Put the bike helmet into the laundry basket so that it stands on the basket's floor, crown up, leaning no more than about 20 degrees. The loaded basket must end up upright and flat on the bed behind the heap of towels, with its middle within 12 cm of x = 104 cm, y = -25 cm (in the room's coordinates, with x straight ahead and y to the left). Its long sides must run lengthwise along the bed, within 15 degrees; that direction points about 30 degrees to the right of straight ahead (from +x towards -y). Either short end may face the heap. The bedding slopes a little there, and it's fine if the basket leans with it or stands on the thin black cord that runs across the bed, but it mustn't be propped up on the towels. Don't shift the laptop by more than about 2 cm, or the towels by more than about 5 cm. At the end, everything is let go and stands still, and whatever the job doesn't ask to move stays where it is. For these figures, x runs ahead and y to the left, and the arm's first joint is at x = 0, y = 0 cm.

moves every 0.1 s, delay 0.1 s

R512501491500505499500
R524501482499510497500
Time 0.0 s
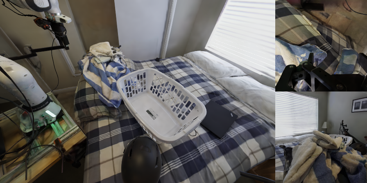C544 R363576448486599501424489564088e334489336

R536501473499515496500
R531500475499513496500
R532499472500514495500
R533499469499515494500
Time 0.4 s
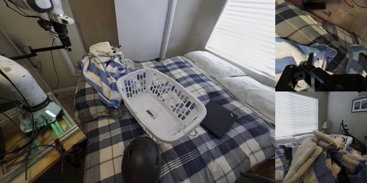C544 R371577443488599501431491572088e332490334

R537499465499517494500
R529499471500513495500
R530499471500514495500
R532499469499515494500
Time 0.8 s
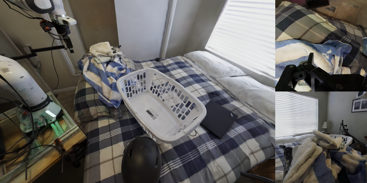C544 R380577436492600501441495580088e328491332

R538500466499517494500
R530500472500514495500
R530500472500514495500
R533500471500515494500
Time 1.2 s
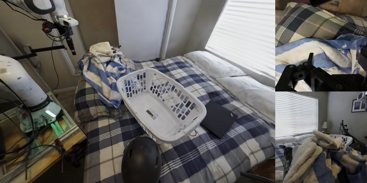C544 R389577429496600500452498588088e325493331

R538500468499517493500
R530500474500514495500
R531500474500514495500
R533500472500515494500
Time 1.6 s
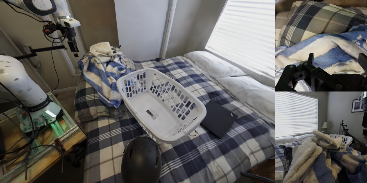C544 R398578421500600499464501593088e322494331

R538501469500517493500
R530500475500513495500
R530500474500514495500
R533500472500515494500
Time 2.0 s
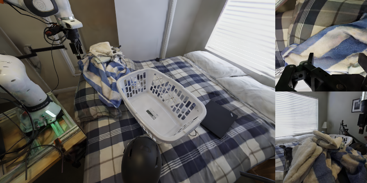C544 R407578414503600498477503597088e320494332

R538501468499517493500
R530501474499513495500
R530501474499514495500
R533501474499515495500
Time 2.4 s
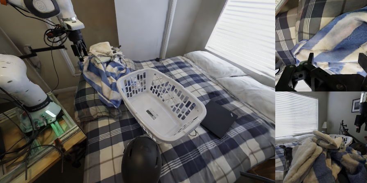C544 R416578407507600496490504599088e319494335

R539502470499517494500
R531503476499513496500
R532504475499514496500
R535504474499515495500
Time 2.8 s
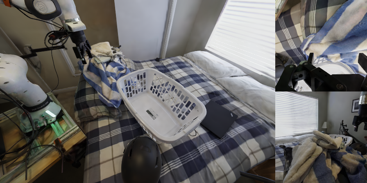C544 R425578399511599495504505600088e319493338

R540503471499517495500
R532502477499513496500
R533504477499513496500
R536504476498515496500
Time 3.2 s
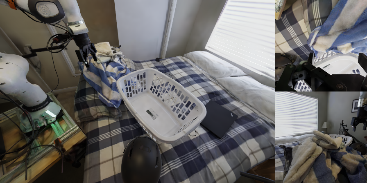C544 R434580392514599492518505598088e321492341

R542505472498517495500
R534503478498513497500
R535506477499513497500
R537507476499514496500
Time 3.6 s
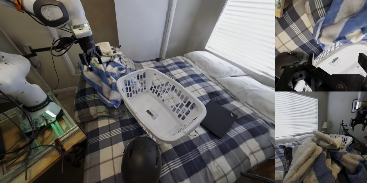C544 R442582385517598489531505595088e325490345

R541509472498517495500
R532507478498513497500
R533509478498513497500
R536511477499514496500
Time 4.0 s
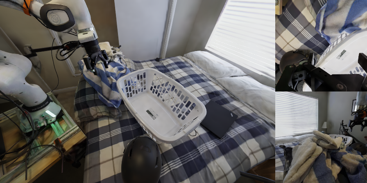C544 R451585378518597486543505590088e331488349

R541513472498516495500
R533511477499512497500
R534513477499513497500
R536515477499514496500
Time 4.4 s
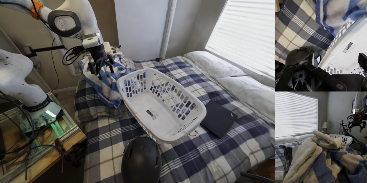C544 R459589372520596483555504584088e338487352

R540517473498516495500
R532514478498512497500
R534516478498513497500
R536517477499514496500
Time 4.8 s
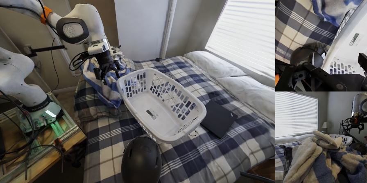C544 R467593365520596479565503576088e347486354

R539518474499515495500
R533516478499512496500
R530515480499511497500
R527512483499510497500
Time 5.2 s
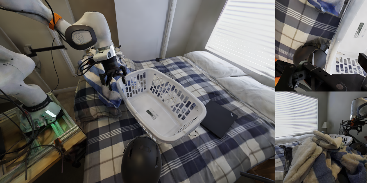C544 R475599359521595476574501567088e356486355

R525510484499509497500
R523508485499508497500
R520507486499507498500
R518505488499506498500
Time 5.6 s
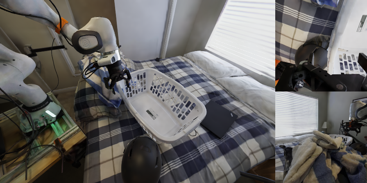C544 R481602355520594474579500561088e363487355

R516504490499505498500
R515504490499504498500
R514504490499504498500
R514504490499504498500
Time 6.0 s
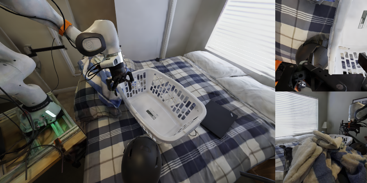C544 R483604354520594472582500558088e366488355

R512503491499503498500
R510501493499503498500
R508500494
R507499495
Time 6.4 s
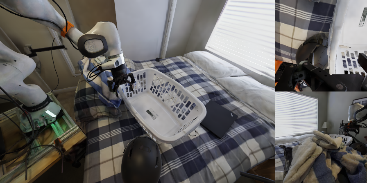C544 R485605352520594472583499556088e368488355

R506499495
R506499495
R505499496
R504500497
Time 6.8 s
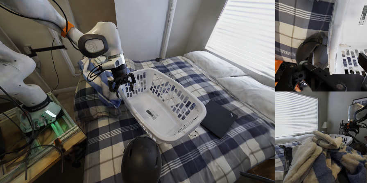C544 R486604352520593471584499555088e369488355

R502500499
hold
hold
hold
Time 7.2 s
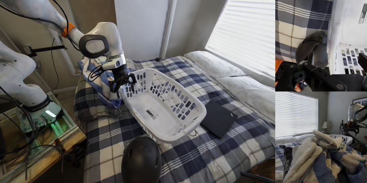C544 R487604351521593471584499555088e370488355

hold
R502515501500499501483
R504529502501498501483
R504531502501498501485
R503537501501499501486
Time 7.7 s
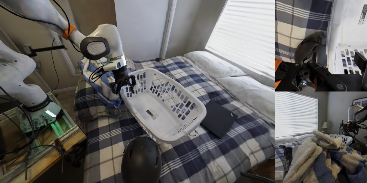C544 R488608351521593471583499556073e372489355

R503539501501499501491
R502538501501499501493
R501537500
R500534500
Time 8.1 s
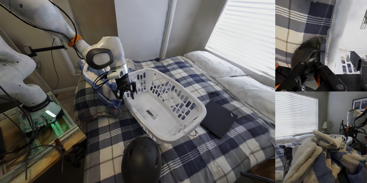C544 R489619352520594472582499557062e379492355

R500532500
R500521500500500500460
R500512500500500500460
R500503500500500500460
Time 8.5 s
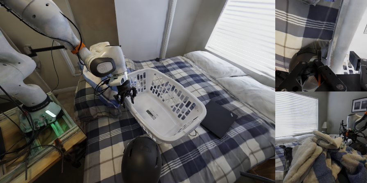C544 R488628352520594473582499557054e385494355

R501499501500500500460
R500498501500500500460
R499499500499500500467
R499499500499500500467
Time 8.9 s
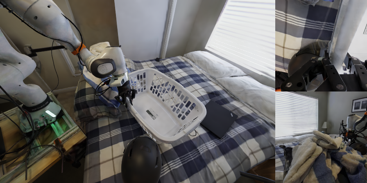C544 R489629352520594473582499557033e386495355

R499499500499500500467
hold
hold
hold
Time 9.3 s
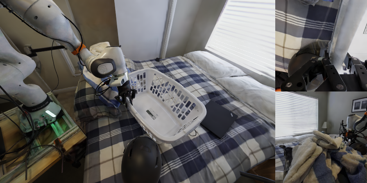C544 R489629352520594473582499557033e386495355

hold
R502496503501499498490
R507492507503499496490
R516490514504497494490
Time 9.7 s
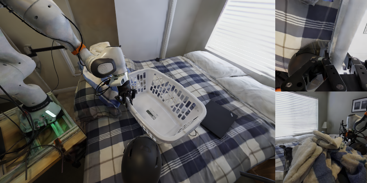C544 R489629352521594472582499557033e386495355

R524488521505495492490
R534487530504493492490
R541488536504492492490
R536491532503493494490
